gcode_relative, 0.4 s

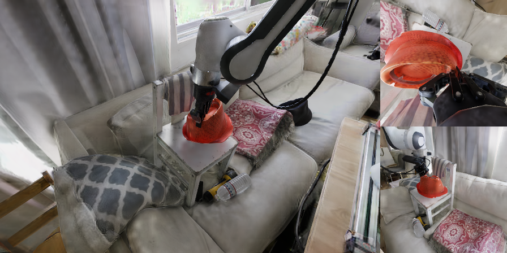R 582 131 433, 5 17 -98, -15 98 16, 9. Camera 272 534 900, 48 -54 -69, -78 -62 -6

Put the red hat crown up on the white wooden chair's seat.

G91 G1 X7.7 Y26.5 Z-15.4 A0.5 B-0.6 C-0.2 S8.9
